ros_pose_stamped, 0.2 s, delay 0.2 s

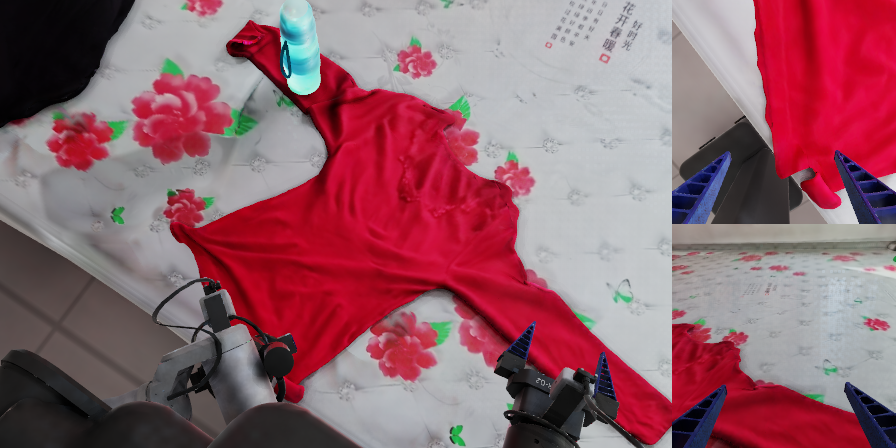R 445 -217 167, 95 14 -27, 14 -99 -1, 103. L 178 180 64, 15 23 -96, 82 -57 -1, 94. Camera 143 -14 1185, 25 16 -95, 54 -84 0
right_pose: {position: {x: 0.4449, y: -0.2170, z: 0.1672}, orientation: {x: -0.796, y: -0.054, z: -0.602, w: 0.048}}
right_gripper: {position: 0.1034}
left_pose: {position: {x: 0.1783, y: 0.1798, z: 0.0638}, orientation: {x: -0.878, y: -0.459, z: -0.119, w: 0.067}}
left_gripper: {position: 0.0938}

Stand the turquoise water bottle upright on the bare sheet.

left_pose: {position: {x: 0.2672, y: 0.2246, z: 0.0985}, orientation: {x: -0.894, y: -0.390, z: -0.209, w: 0.066}}
left_gripper: {position: 0.1029}
